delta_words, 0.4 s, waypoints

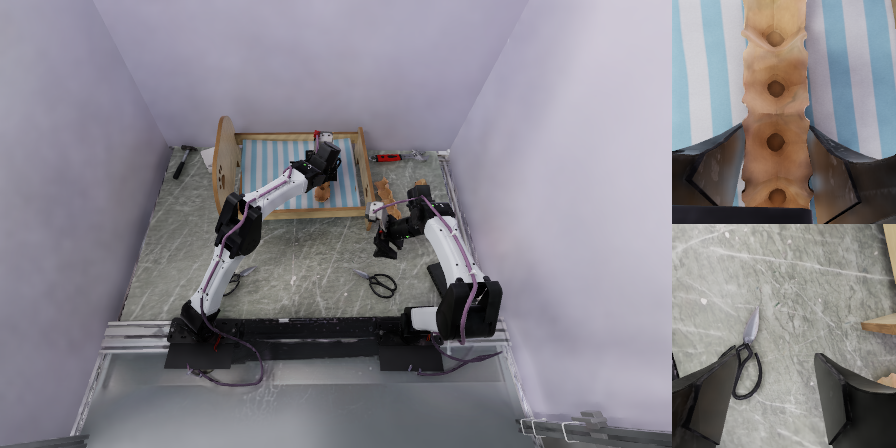R 176 826 424, -69 72 11, 18 2 98, 66. L 6 855 720, 6 58 81, 100 -6 -3, 51. Camera 974, 5 86 51, 100 -6 0

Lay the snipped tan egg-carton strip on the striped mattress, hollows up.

R right 0 close 1 L left 5 down 1 away 4 tipaway 1 ccw 2 tipright 1 close 3
